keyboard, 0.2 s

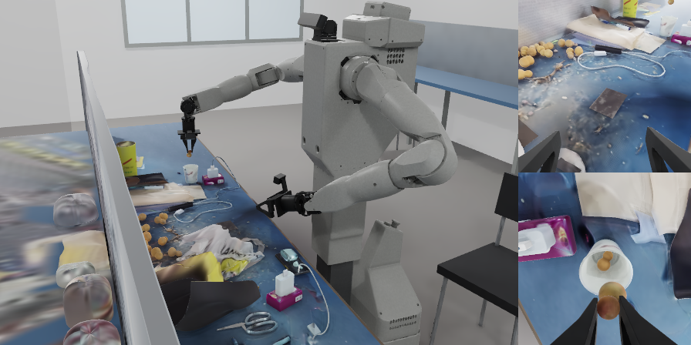R -322 716 2261, 1 100 -3, -98 0 -18, 17. L 20 732 1677, -79 26 55, 57 1 82, 68. Camera 879, 0 34 94, 100 0 0

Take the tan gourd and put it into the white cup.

R> a5 f3 w8 i1 j1 x2
